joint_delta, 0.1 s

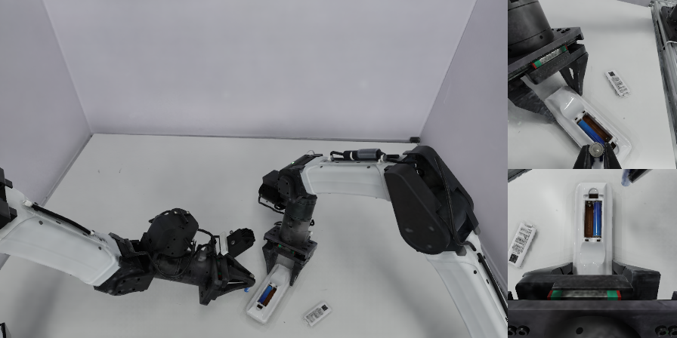R joints 44 135 103 -68 -25 73, 241 -65 15, -42 19 -89, 50 86 -5, 50. L joints -56 99 37 31 23 4, 186 10 84, 11 -87 -49, -97 -20 14, 9. Camera -165 1 671, 76 0 -66, 1 -100 2

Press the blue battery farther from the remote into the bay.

R500500500500500500490 L429466574322312389492
